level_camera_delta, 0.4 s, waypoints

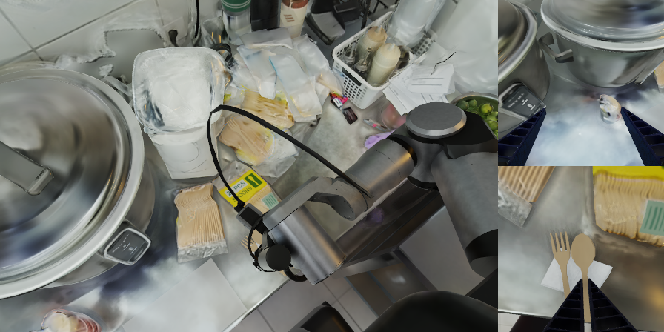R 58 758 113, -13 98 12, 67 0 75, 9. L -422 514 -136, -22 57 79, 97 1 25, 103. Camera 775, 0 92 39, 100 0 0

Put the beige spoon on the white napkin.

R500501500500500500515
